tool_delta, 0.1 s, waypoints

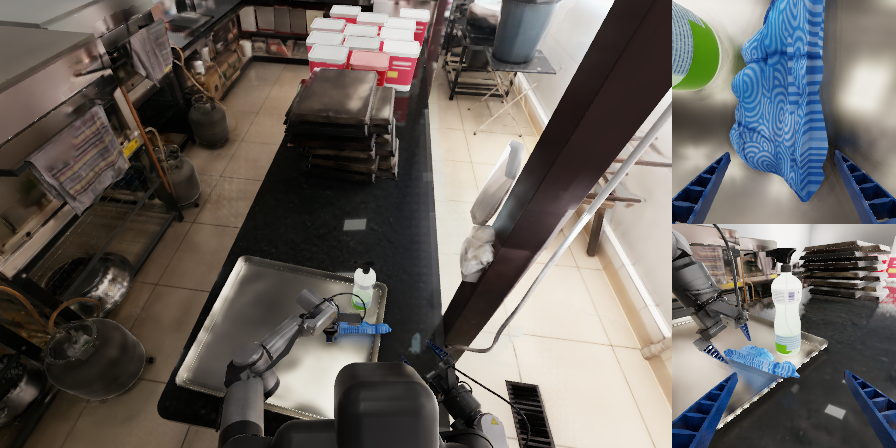R 287 1077 419, -51 14 85, 86 0 51, 100. L 22 1201 572, 26 93 26, -1 27 -96, 93. Camera 1240, 1 74 67, 100 -2 0

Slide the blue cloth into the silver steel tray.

R500500500500500500501 L501500509500500500427
